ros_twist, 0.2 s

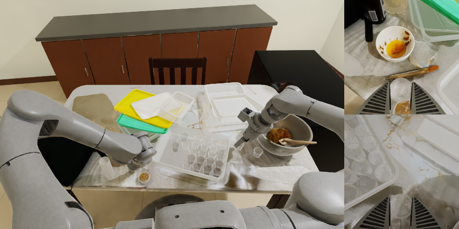R 551 -338 62, 27 18 -94, 58 -82 1, 41. L 474 175 65, 40 19 -90, 43 -90 0, 42. Camera -112 41 914, 73 -5 -68, -9 -100 -3

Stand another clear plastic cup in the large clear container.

right_twist: {linear: {x: -0.011, y: -0.001, z: 0.048}, angular: {x: 0.00, y: 0.01, z: 0.00}}
right_gripper: {position: 0.041}
left_twist: {linear: {x: 0.010, y: -0.013, z: 0.047}, angular: {x: 0.00, y: 0.00, z: 0.00}}
left_gripper: {position: 0.041}
